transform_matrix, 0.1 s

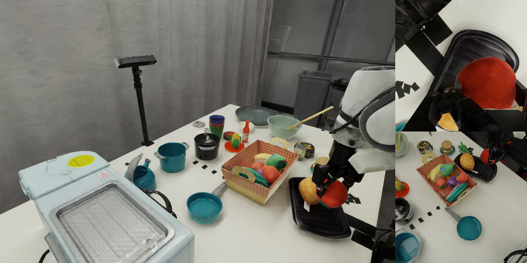R 370 -80 125, 0 2 -100, 63 77 1, 68. Camera 355 531 563, 57 -69 -46, -77 -64 1
matrix: -0.774 0.633 -0.002 0.370 0.633 0.774 0.017 -0.080 0.012 0.012 -1.000 0.125; gripper: 0.068

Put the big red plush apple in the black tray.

matrix: -0.777 0.630 -0.001 0.380 0.630 0.777 0.003 -0.085 0.003 0.002 -1.000 0.063; gripper: 0.028
